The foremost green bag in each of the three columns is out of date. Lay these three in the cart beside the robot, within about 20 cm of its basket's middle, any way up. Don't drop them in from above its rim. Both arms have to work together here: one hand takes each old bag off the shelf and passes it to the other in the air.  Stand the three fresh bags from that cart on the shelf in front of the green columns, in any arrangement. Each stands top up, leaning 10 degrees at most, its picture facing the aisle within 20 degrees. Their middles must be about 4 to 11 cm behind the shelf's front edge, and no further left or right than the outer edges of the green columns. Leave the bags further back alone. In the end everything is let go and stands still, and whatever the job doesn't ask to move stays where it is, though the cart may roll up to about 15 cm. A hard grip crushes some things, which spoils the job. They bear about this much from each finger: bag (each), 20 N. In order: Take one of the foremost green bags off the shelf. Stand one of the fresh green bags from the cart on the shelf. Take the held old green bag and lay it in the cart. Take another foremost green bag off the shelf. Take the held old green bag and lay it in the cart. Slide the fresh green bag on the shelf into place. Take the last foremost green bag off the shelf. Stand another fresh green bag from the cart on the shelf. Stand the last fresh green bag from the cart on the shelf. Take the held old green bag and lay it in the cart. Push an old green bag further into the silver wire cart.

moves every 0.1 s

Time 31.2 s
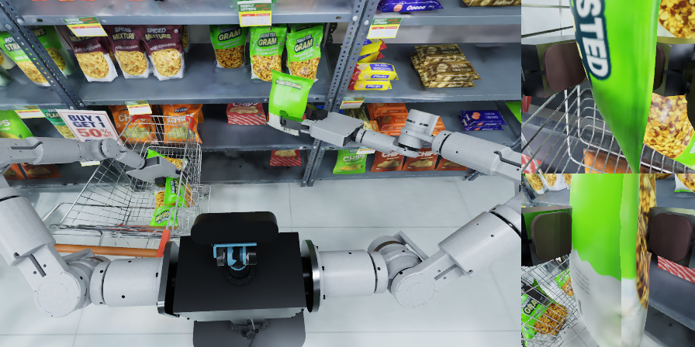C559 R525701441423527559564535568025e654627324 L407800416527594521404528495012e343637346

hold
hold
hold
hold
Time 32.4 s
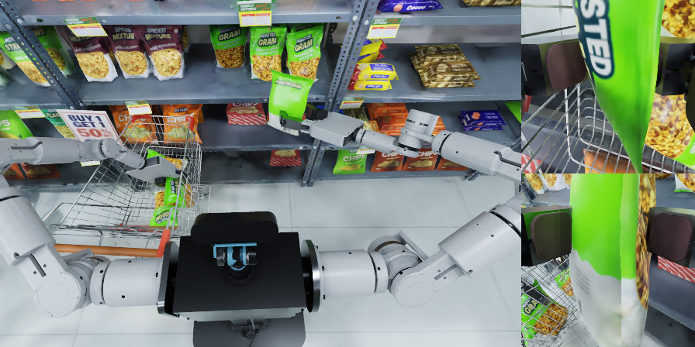C559 R525701441423527559564535568025e654627324 L407800416527594521404528495014e343637346

hold
hold
hold
hold
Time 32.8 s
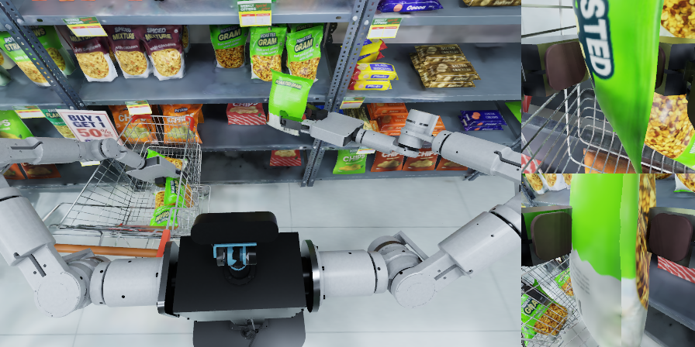C559 R525701441423527559564535568025e654627324 L407800416527594521404528495013e343637346

hold
L500500500500500500496
hold
hold
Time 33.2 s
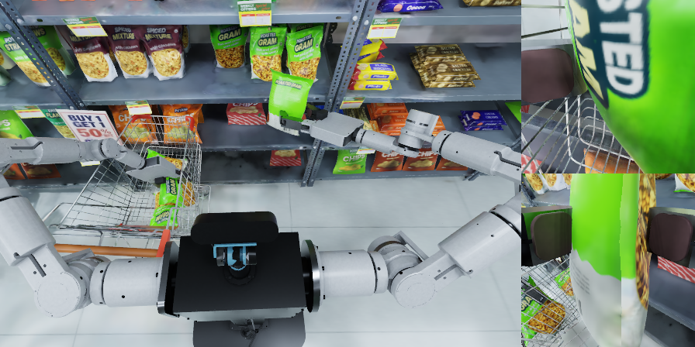C559 R525701441423527559564535568025e654627324 L407800416527594521404528495004e343637346

hold
hold
hold
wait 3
L500500500500500500496
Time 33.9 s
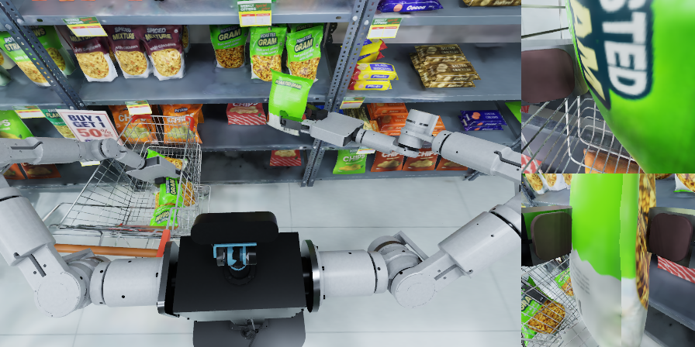C559 R525701441423527559564535568025e654627324 L407800416527594521404528495002e343637346

hold
hold
hold
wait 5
L491483497
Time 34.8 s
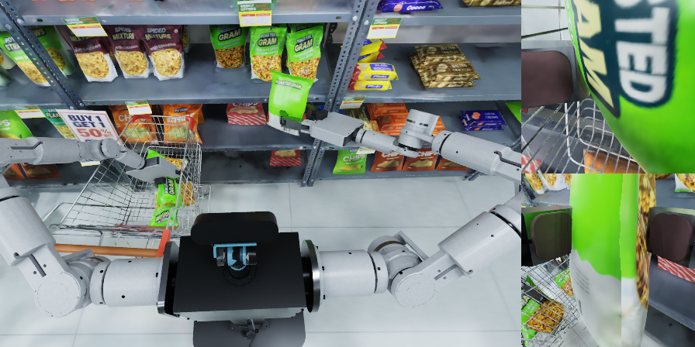C559 R525701441423527559564535568025e654627324 L406799414527594520404528495000e343636344

L481466495
L479459497
L479458497
L482452498501500502500
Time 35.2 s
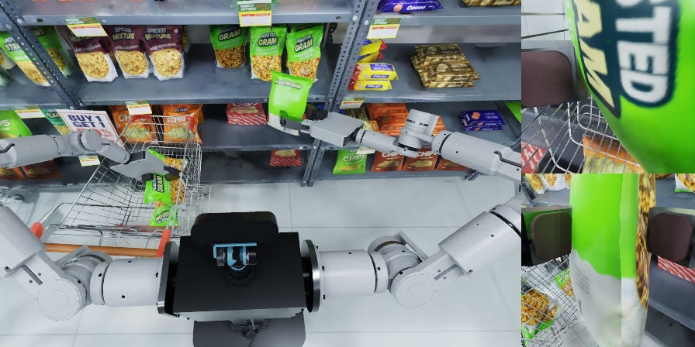C559 R525701441423527559564535568025e654627324 L398782410526595519404528495000e338628331

L485446499502501503500
L490440501503502503500
L494436503504501504500
L495434504505502505500e518472465
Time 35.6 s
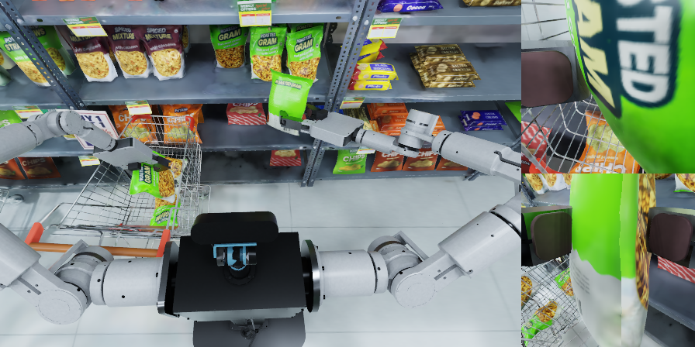C559 R525701441423527559564535568025e654627324 L394757409521595522403522498000e342617317

L495434503504502505500
L496435504504502505500
L497435505505503506500
L505436509506506507500
